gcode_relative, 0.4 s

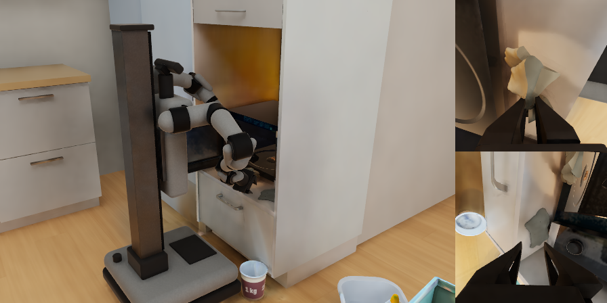R 300 -170 73, 73 15 -67, 65 15 74, 41. L 426 54 51, 22 -5 -97, -97 -14 -21, 12. Camera -739 -1424 840, 55 76 -34, 81 -58 0

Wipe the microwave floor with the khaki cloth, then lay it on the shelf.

T1 G91 G1 X0.0 Y0.0 Z0.0 A0.0 B0.0 C0.0 S42.1
T2 G91 G1 X-0.8 Y-1.4 Z-9.8 A0.2 B0.8 C-0.1 S0.0
